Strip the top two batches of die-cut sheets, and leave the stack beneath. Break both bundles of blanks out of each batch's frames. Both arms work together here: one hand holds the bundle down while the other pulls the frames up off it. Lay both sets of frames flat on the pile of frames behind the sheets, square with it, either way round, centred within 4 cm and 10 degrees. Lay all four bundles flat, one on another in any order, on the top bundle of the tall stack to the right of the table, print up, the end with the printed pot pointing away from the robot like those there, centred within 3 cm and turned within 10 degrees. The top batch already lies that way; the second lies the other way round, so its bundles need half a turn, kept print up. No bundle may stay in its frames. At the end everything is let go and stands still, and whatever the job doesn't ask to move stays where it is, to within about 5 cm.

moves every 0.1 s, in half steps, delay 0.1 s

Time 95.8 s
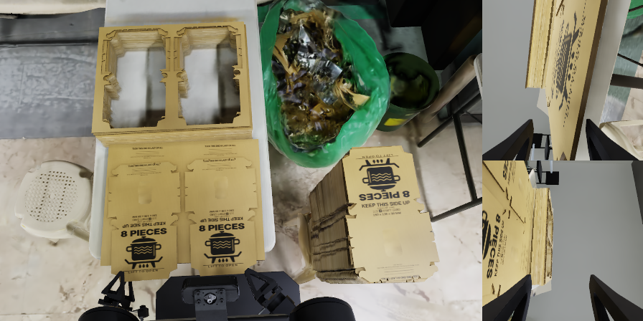C571 R499791266430501571500400501052e599763203 L408826265517513598518597484049e412769163

hold
hold
hold
L500504500510502512460
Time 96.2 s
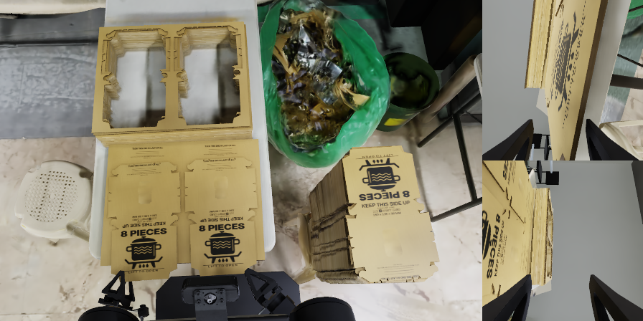C571 R499791266430501571500400501052e599763203 L408827266517514598518597483049e412770164

L502506499521502521460
L498522494520498520465
L502524490517496520485
L501524489507496508500
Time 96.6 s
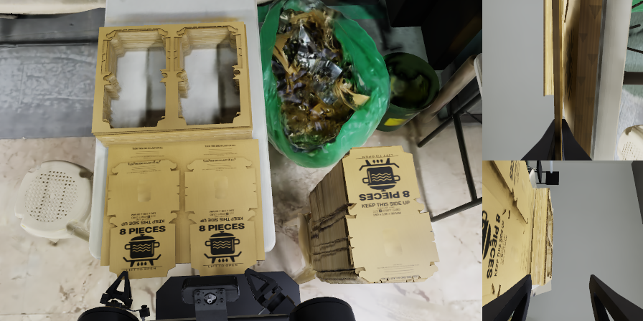C571 R499791266430501571500400501052e599763203 L409825267520502598504600497004e413773167

L498512494502494499500
L497488497
L497472497
L501438504502498499496
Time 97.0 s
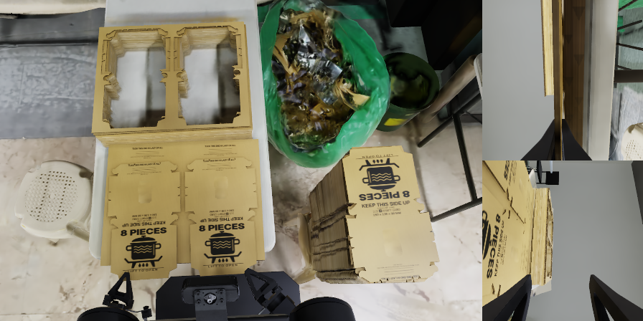C571 R499791266430501571500400501052e599763203 L409827266519501598500600499004e415774169

L507416505503502500496
L515396521508510501496
L516388537510514502496
L518396540511520504496
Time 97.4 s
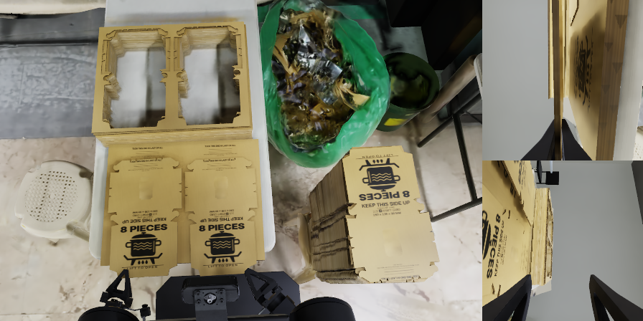C571 R499791266430501571500400501052e599763203 L411816268522504597502600495004e413769163

L525406539513526502496
L530434532507532502496e432484516
L532450528504534499496e426488527
L533460527504538499496
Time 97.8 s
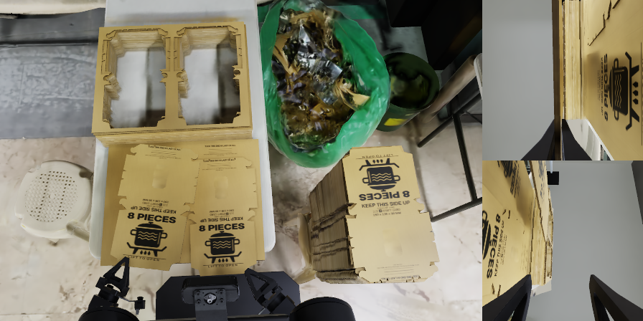C571 R499791266430501571500400501052e599763203 L415804275540503592500600497004e403766165

L533458535509538498496
L533458538509538498496
L530458535507538499496
L532460531506538498496
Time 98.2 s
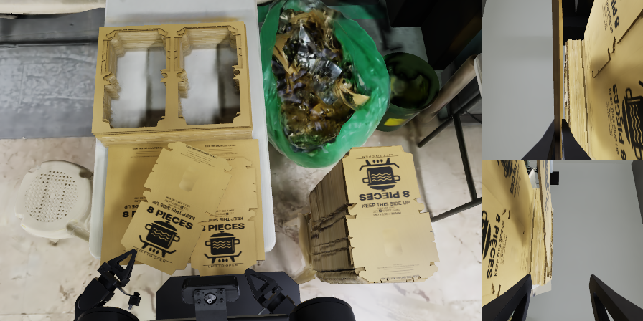C571 R499791266430501571500400501052e599763203 L422800280564502577500600498004e389766174

L533460532506536498496
L533464529506536498496
L532466522506538498496
L530472511504538499496
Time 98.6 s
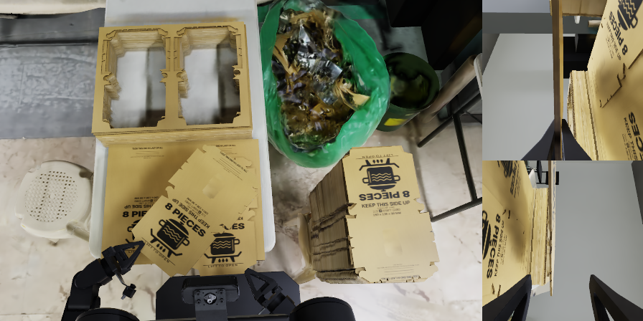C571 R499791266430501571500400501052e599763203 L428795285583501556500600498004e380766186

L527480503503536497496
L526488493502532496496
L521494490500526497496
L515494490500522497496
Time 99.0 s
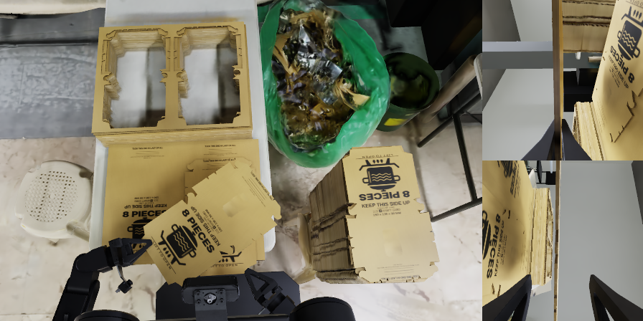C571 R499791266430501571500400501052e599763203 L434792284594501533499600500004e374766196

L510494494502516499496
L510494497502512499496
L510494494500514497496
L511496491500514497496e482492526
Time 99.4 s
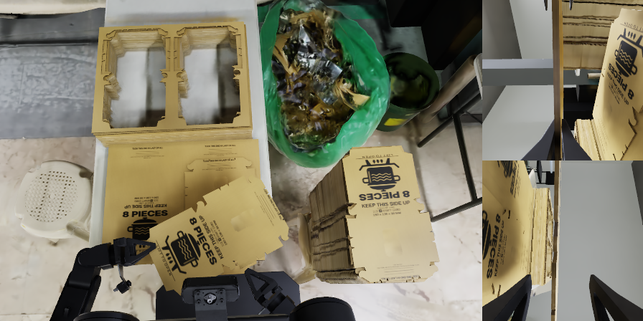C571 R499791266430501571500400501052e599763203 L437792281598501520499600499004e372766200

L509494495502512496496e479490528
L505496496502510499496
L501496502
L500494503
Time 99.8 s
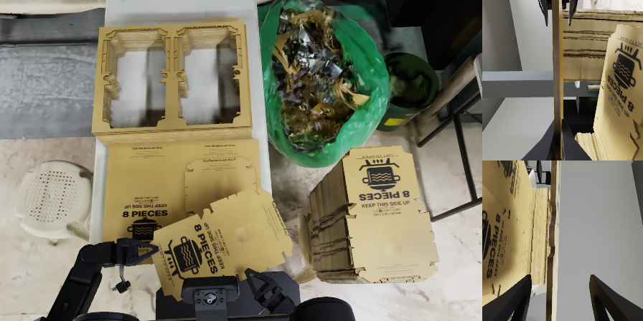C571 R499791266430501571500400501052e599763203 L439792280599501512499600500004e369765204

L500494503
L500494503
L500494503
L500494503
L501496502
hold
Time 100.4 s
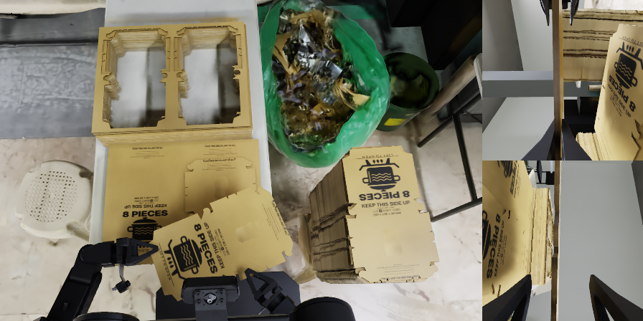C571 R499791266430501571500400501052e599763203 L439792280599500512500600500004e369765204

hold
R499504498500500500460
R497508497500500500460
R496510495500500500463
R496510498500500500483
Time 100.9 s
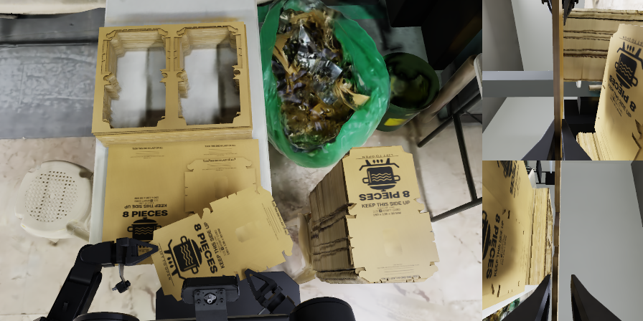C571 R499791266430500571500400500011e599763203 L439792280599500512500600500004e369765204

R496506498
R496506498
R497506500
R499506498
R499506498
R497506500
